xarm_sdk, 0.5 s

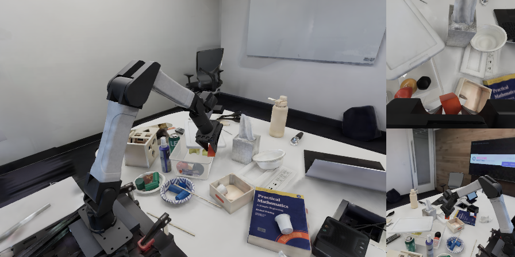R 470 8 195, 53 -2 -85, 17 -98 13, 36. Camera -105 -469 663, 63 63 -44, 69 -72 -4
arm.set_servo_cartesian([469.9, 8.0, 195.0, 171.0, -30.7, 14.5])
arm.set_gripper_position(417)

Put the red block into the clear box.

arm.set_servo_cartesian([468.6, 91.6, 221.6, 165.2, -38.0, 31.3])
arm.set_gripper_position(293)
